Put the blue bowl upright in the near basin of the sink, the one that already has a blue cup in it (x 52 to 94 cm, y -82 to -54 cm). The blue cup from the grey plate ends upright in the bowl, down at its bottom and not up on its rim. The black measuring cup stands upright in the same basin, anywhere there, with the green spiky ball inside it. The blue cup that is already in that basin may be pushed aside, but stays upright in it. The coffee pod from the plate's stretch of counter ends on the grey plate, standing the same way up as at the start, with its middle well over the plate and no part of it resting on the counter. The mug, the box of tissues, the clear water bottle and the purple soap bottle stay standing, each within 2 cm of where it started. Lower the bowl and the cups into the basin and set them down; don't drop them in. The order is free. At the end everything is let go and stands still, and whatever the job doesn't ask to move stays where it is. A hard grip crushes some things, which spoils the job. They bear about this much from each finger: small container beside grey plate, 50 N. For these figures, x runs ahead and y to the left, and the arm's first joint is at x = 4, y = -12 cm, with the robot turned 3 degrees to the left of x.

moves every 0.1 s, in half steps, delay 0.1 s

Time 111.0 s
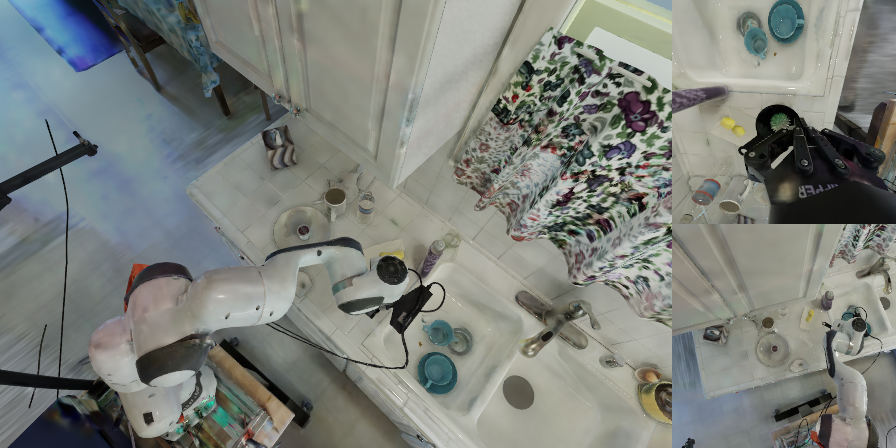C563 R538769319504600504435506424004e428659285

R583546451
R581550453
R580552455
R578556456
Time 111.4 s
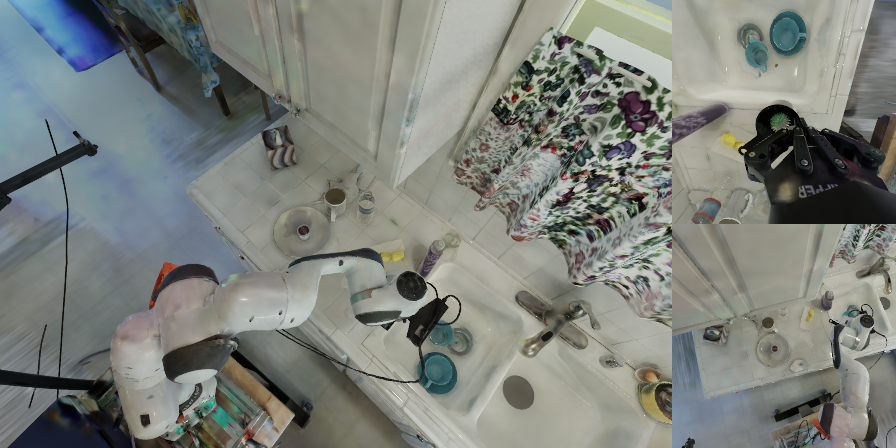C563 R550776311504600504435505424004e438667287

R577560458
R574562461
R571568465
R568572468
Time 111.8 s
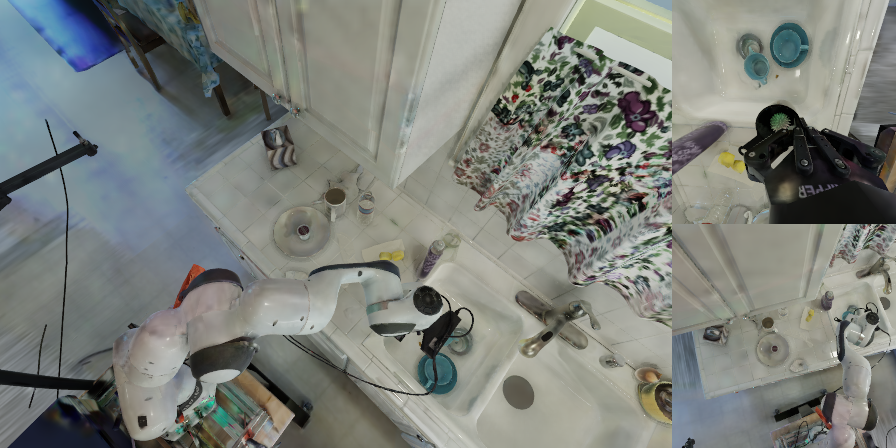C563 R559784305504600503435505424004e446674287

R563574471
R558580474
R554586477
R551588478
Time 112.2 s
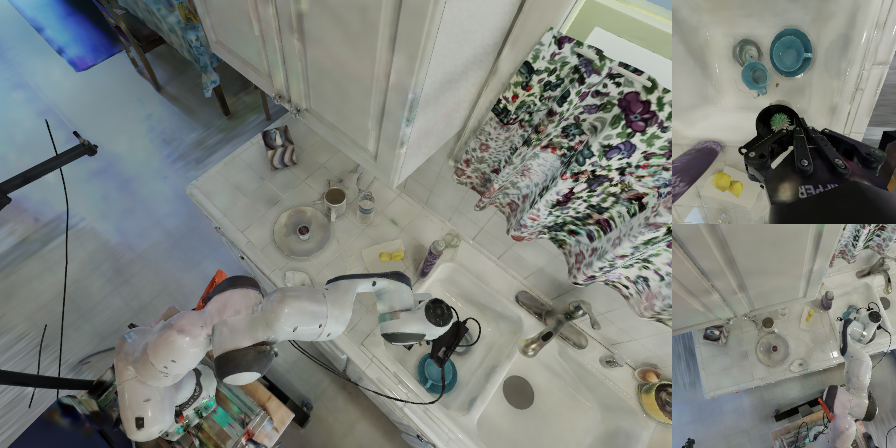C563 R566795301503600503435504424004e454684287

R546590483
R541594486
R538594487
R534596490503498495496
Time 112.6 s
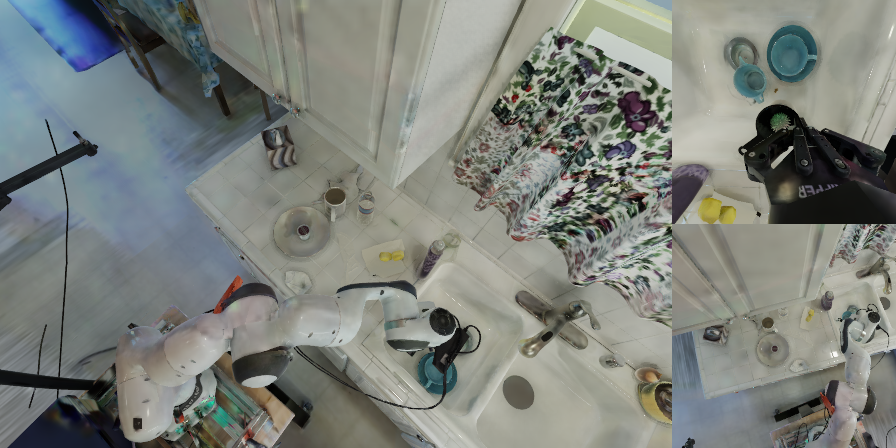C563 R570811298501600502435502424004e461696286

R529596493503498495496
R526596494503500495496
R524590496503500495496
R522582495503500495496
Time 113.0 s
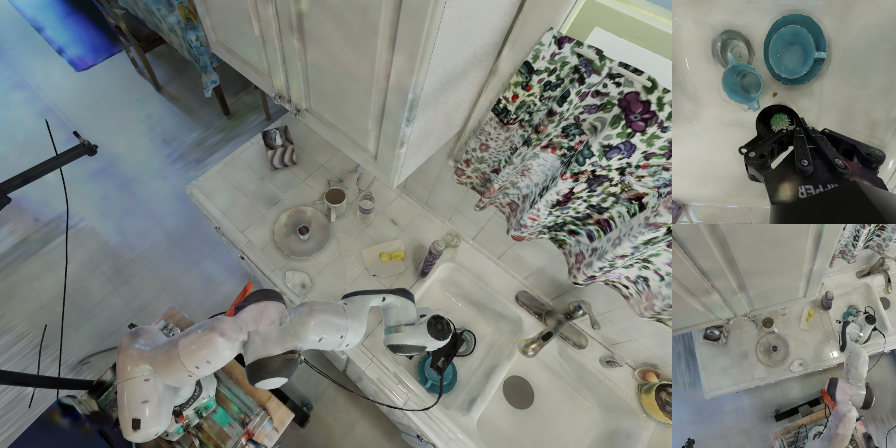C563 R571824298501600502436502423004e464705286

R522568495503500495496
R522556495503500495496
R521544497503502495496
R521530497503502495496
